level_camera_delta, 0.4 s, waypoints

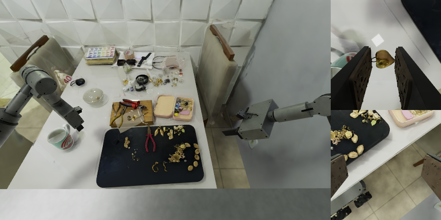R 266 550 355, -47 82 33, 57 0 82, 78. L -391 589 378, 1 100 3, 80 1 -61, 23. Base. Head 0 52. Camera 720, 0 78 62, 100 1 0

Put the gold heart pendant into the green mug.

R500500500500500500500 L379515493501489498494 B500500500
